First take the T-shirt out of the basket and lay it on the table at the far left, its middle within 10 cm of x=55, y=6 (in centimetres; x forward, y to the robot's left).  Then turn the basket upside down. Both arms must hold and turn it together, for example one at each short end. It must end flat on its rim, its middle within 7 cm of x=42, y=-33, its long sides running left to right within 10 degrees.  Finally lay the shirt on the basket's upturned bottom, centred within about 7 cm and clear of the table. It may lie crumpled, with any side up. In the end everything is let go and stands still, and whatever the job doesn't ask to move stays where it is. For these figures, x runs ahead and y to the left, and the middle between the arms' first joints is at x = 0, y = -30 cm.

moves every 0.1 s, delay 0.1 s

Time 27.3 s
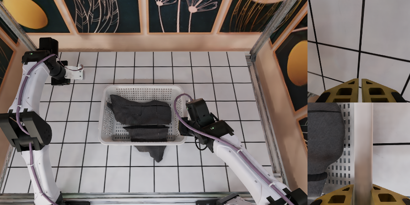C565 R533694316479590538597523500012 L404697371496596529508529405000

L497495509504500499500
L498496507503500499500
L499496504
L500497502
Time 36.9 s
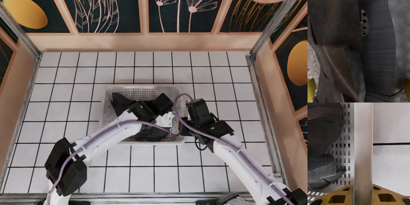C565 R533694316479590538597523500012 L497701324500594534500534406092

L497516499495501502500
L498511497496501501500
L498508495496501501500
L498507495496500501500
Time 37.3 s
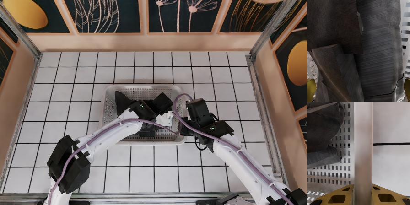C565 R533694316479590538597523500012 L497703326500594534500534406092

L498507495496500501500
L498506496497500501460
L498506496497500501460
L498506494496500501460
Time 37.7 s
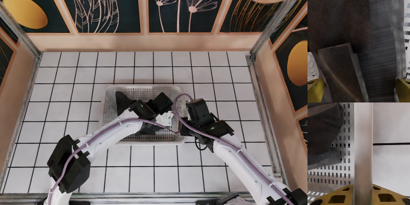C565 R533694316479590538597523500012 L497703327501594535501535406064

L498507489495501502460
L498508487494502502460
L499508486494502503465
L499508486494502503465
